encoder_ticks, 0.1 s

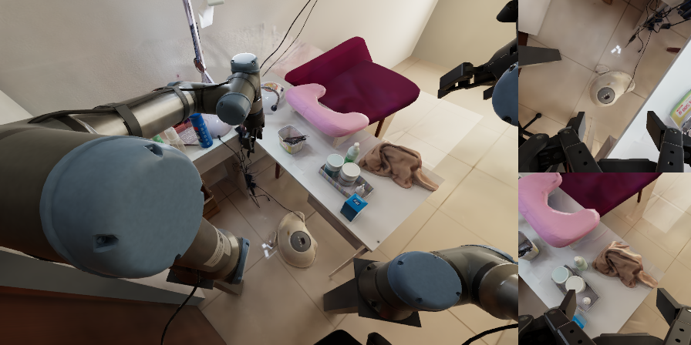R joints -73 -53 -112 -76 82 14, 369 -370 434, 49 0 -87, -1 -100 0, 87. L joints -93 -84 -119 -67 90 -81, 406 146 180, 0 1 -100, 97 -23 0, 69. Camera -118 2 763, 56 16 -82, 16 -98 -8
1213,1447,769,1180,2983,2209,87,985,1092,688,1288,3076,1128,69

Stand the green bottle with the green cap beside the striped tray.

1213,1447,769,1180,2983,2209,87,1109,1133,661,1276,3077,1179,69
